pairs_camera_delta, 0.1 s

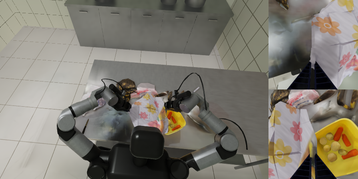R 240 145 1107, -29 19 94, 93 26 24, 9. L -42 157 1090, 41 40 82, 91 -10 -40, 10. Camera 1217, 2 -57 -82

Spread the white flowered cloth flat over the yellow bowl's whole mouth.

R: position x=+13 y=+0 z=+2 rotation rx=-0.1 ry=+0.1 rz=+0.1 grip=-9 | L: position x=+13 y=+2 z=-1 rotation rx=+0.0 ry=-0.2 rz=-0.4 grip=-10
